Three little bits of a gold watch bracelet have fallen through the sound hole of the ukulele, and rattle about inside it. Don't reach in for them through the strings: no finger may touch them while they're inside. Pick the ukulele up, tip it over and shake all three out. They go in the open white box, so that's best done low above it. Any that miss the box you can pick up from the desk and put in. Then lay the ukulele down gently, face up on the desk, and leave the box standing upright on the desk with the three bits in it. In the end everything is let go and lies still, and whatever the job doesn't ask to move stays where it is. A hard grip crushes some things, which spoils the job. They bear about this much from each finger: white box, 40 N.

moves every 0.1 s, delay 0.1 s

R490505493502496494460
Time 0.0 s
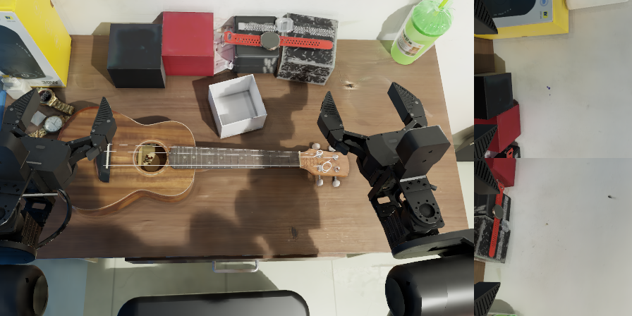C572 R558654334482525595598501519108e574685209 L442662331511528595599498489108e435689203

R481510487504493489460
R468522477505489483460
R462527472506486479469e565467458
R457534469505484477486e567461471
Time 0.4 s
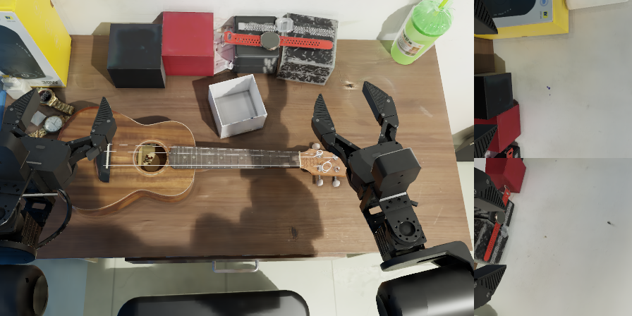C572 R550657329476520595594481528069e588680197 L442662331511528595599498489108e435689203

R459534470505484476495
R458533470505484478500
R459531471506484479500
R460531471507483479500
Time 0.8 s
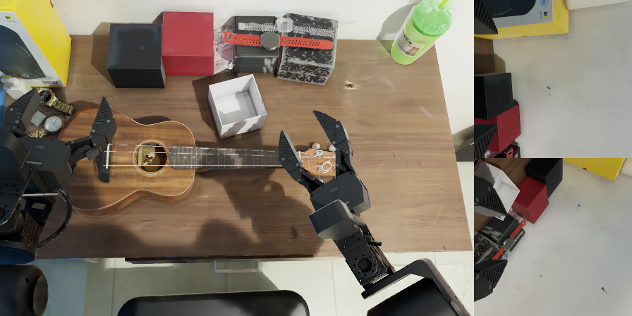C572 R534667318463521591575449542060e610666192 L442662331511528595599498489108e435689203

R461531472508483479500
R462531475508483480500
R463531476508482481500
R465532478509481482500
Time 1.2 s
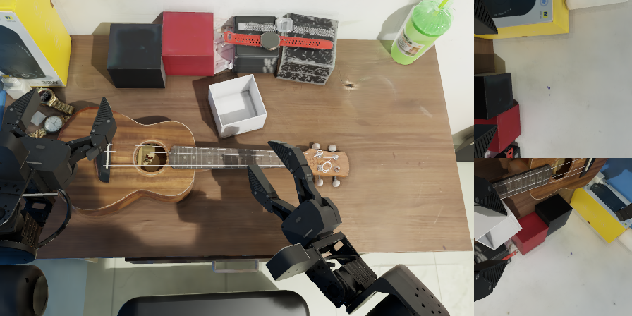C572 R521678308451522584549427548060e619659199 L442662331511528595599498489108e435689203

R467534481510480483500
R476533488509482487500
R483530493507484491500
R492524499505487495500
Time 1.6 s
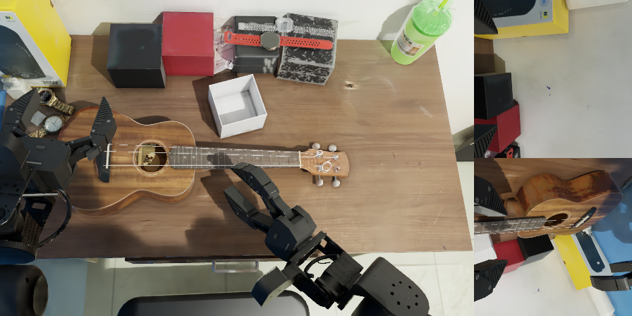C572 R507692300433525570515412545060e622657208 L442662331511528595599498489108e435689203

R497519503504490498500
R501510505502495499500
R501504503
hold
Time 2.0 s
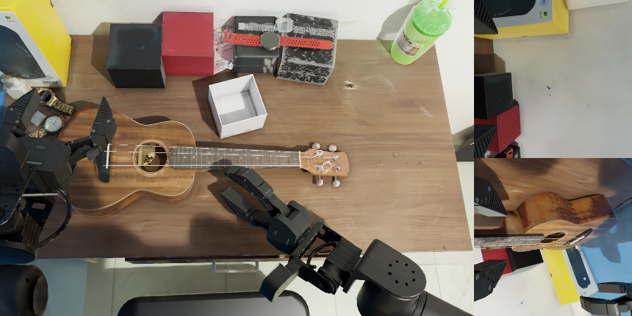C572 R505698301426524563507410543060e622657213 L442662331511528595599498489108e435689203

hold
hold
R498509508
R496518517
R496516525501500499500
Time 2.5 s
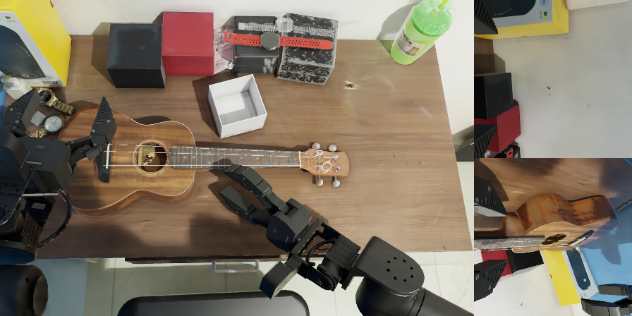C572 R505700303426524562506410543060e621658214 L442662331511528595599498489108e435689203

R496509525
R498503518
R498501514
R498501514
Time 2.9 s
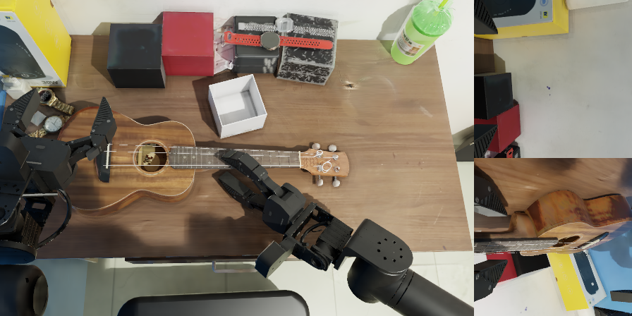C572 R504704311426525562505409542060e617663218 L442662331511528595599498489108e435689203

R499499514
R499499511
R499499509
R499499506
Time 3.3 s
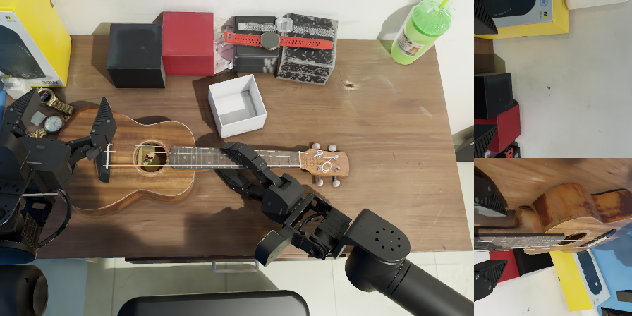C572 R504704315426525562505409542060e615664220 L442662331511528595599498489108e435689203

R499497503506500500500
R499495501512500499500
R499497499514500499500
R499497498514501499500
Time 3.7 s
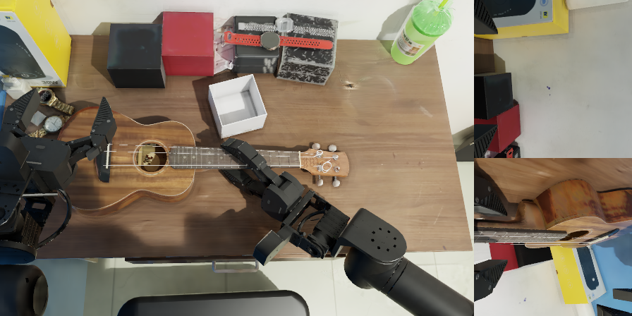C572 R504702317426517565505405531060e614665221 L442662331511528595599498489108e435689203

R499499498514501498500
R499498498514501498500
R500500499508501499500
hold
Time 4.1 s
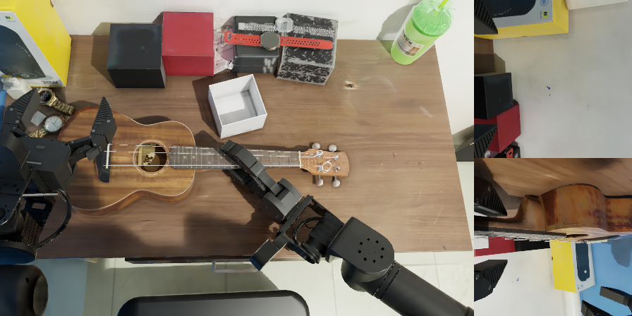C572 R503701317427506568502401511060e612667220 L442662331511528595599498489108e435689203

hold
hold
hold
R499500500500500500460
R500500500500500500460
